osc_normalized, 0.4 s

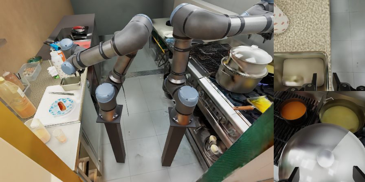R 380 -733 397, 33 -41 -85, -78 -62 0, 88. L 245 538 158, 27 18 -95, 26 -96 -11, 29. Camera -593 0 800, 72 7 -69, 7 -100 -2

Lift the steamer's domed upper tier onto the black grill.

[-0.003, 0.003, 0.003, -0.005, 0.001, 0.003, -1.00, 0.000, 0.000, 0.000, 0.000, 0.000, 0.000, 0.32]
